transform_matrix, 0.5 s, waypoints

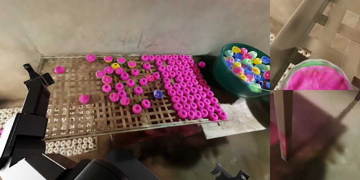R 515 -286 -17, 85 -12 -51, -4 -98 18, 99. L 232 843 30, 18 69 -70, 97 -26 0, 74. Base. Camera 195 218 681, 47 22 -85, 60 -79 13
right matrix: 0.525 -0.037 0.851 0.515 0.132 -0.983 -0.125 -0.286 0.841 0.178 -0.511 -0.017; gripper: 0.099
left matrix: 0.180 0.966 0.184 0.232 0.681 -0.258 0.685 0.843 0.710 0.002 -0.704 0.030; gripper: 0.074
base: 0.000 0.000 0.000

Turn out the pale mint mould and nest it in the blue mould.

right matrix: 0.521 -0.039 0.853 0.515 0.130 -0.984 -0.124 -0.286 0.843 0.176 -0.508 -0.017
left matrix: 0.168 0.969 0.179 0.231 0.680 -0.246 0.691 0.844 0.714 0.005 -0.700 0.032; gripper: 0.060
base: 0.000 0.000 0.001
